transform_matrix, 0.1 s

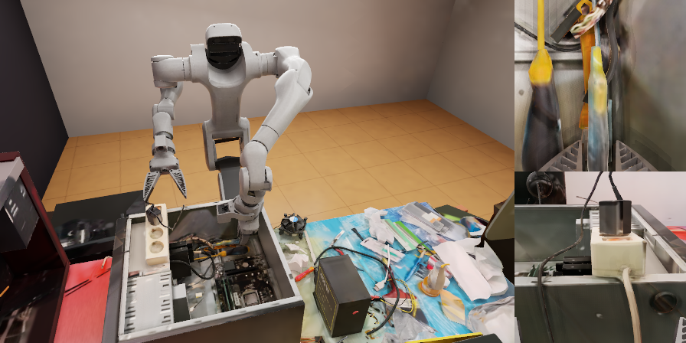R 216 -263 184, 94 -1 -35, -1 -100 0, 119. L 310 -27 35, -30 -9 -95, -96 2 30, 23. Base. Camera 1148 -144 896, -81 17 -56, 20 98 0
right matrix: 0.348 -0.007 0.937 0.216 0.000 -1.000 -0.008 -0.263 0.937 0.003 -0.348 0.184; gripper: 0.119
left matrix: 0.009 -0.955 -0.296 0.310 -0.996 0.017 -0.085 -0.027 0.086 0.296 -0.951 0.035; gripper: 0.023
base: 0.000 0.000 0.000

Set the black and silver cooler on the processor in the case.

right matrix: 0.349 -0.007 0.937 0.216 0.000 -1.000 -0.008 -0.263 0.937 0.003 -0.349 0.184
left matrix: 0.007 -0.958 -0.288 0.313 -0.997 0.017 -0.080 -0.026 0.082 0.287 -0.954 0.042; gripper: 0.030
